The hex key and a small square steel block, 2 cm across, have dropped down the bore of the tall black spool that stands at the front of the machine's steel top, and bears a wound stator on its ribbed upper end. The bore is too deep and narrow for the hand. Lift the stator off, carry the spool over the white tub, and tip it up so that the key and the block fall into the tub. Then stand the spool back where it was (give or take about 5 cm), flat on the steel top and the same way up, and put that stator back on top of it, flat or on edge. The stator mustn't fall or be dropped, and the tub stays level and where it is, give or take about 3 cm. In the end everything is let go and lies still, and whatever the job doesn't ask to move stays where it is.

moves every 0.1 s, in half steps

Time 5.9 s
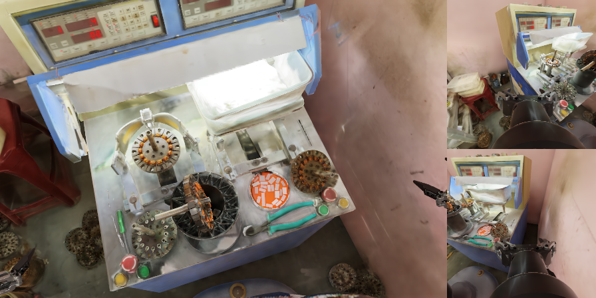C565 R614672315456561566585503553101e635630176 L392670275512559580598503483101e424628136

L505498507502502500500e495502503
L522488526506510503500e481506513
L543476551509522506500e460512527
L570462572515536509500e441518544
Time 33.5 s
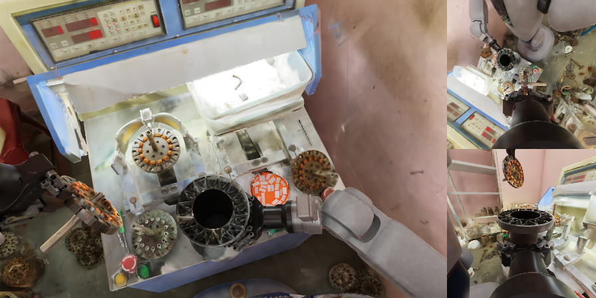C565 R489686290406534504506503600092e629678232 L444615281509598520432521429013e412556181

R501500504
R501500506
R499500506
R499500506
R499500504
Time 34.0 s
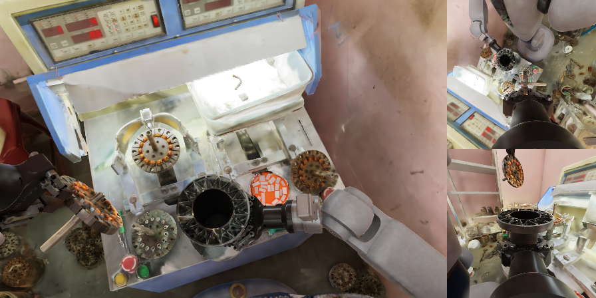C565 R489686290406535504506503600092e629678233 L444615281509598520432521429013e412556181

hold
hold
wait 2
R490510510
R483518517
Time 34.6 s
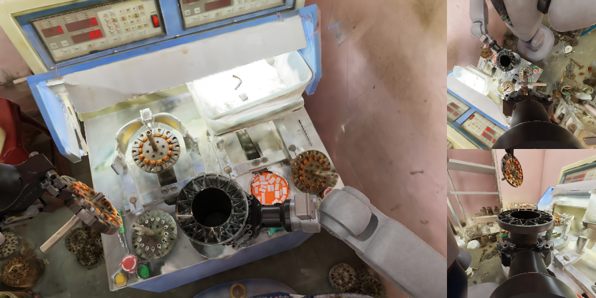C565 R488687291406534505506503600092e628679233 L444615281509598520432521429013e412556181

R482520519
R487516516
R489512514e500498522
R490510510e504494523
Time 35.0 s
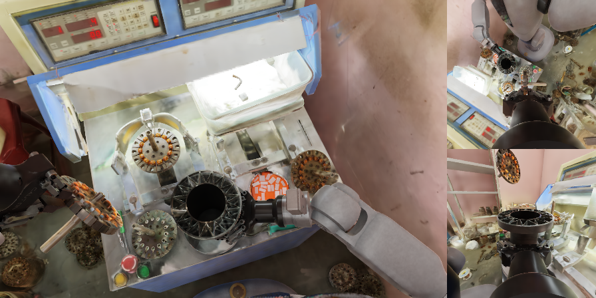C565 R485690294406534505506503600092e626681237 L444615281509598520432521429013e412556181

R493510507
R497510504
R500508502
R500510502
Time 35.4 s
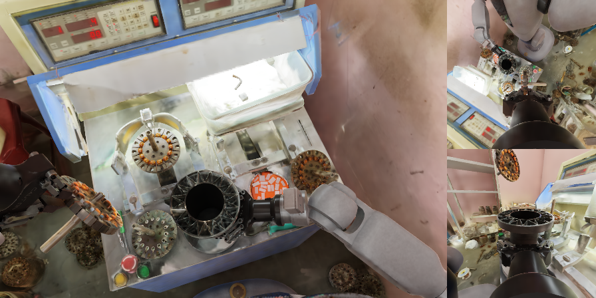C565 R484692295406534505506503600092e626681238 L444615281509598520432521429013e412556181

R500512500e509490506
R500510500e511488508
R502506500
R502504500
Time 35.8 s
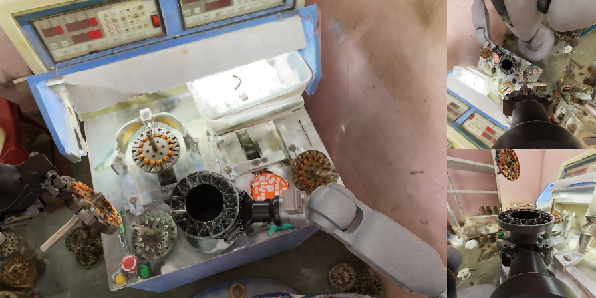C565 R484693295406534505506503600092e628680239 L444615281509598520432521429013e412556181

R502504500
R502504500
R502504500
R502504500
hold
R500502500500502498514
R500502500500502500509
R500502498500500500507
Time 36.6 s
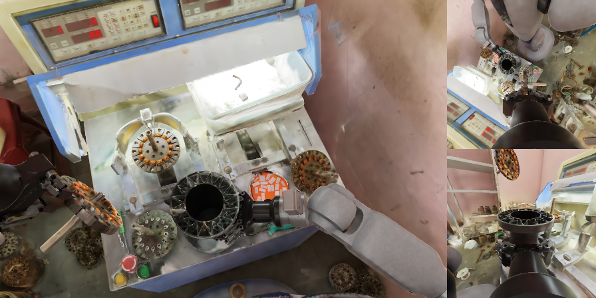C565 R484693295406534505507503600098e628679239 L444615281509598520432521429013e412556181

hold
hold
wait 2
R522486500
R545472498
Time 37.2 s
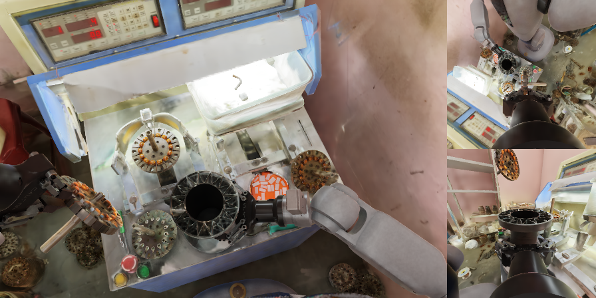C565 R487692295406535505507503600100e630677238 L444615281509598520432521429013e412556181

R564458496
R571452493
R572452493
R572452493e562408475
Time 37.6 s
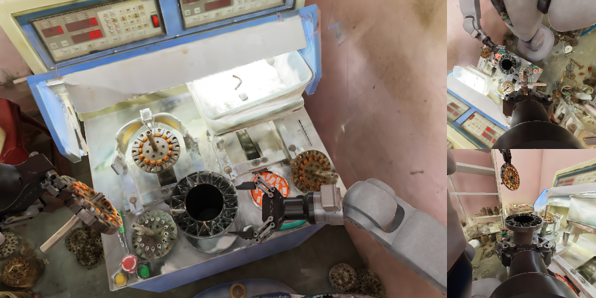C565 R500684294406534505507503600100e640665233 L444615281509598520432521429013e412556181

R572454493e556400472
R572456493
R558466493
R543476496
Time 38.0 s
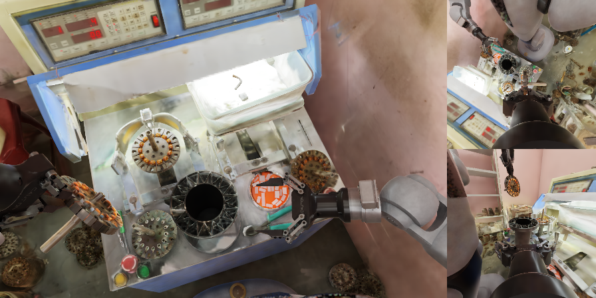C565 R515674293406535505506502600100e650648226 L444615281509598520432521429013e412556181

R521486496
R504494499
R498496498
R498496498
R498498498
hold
L505506505500502502490e500496510
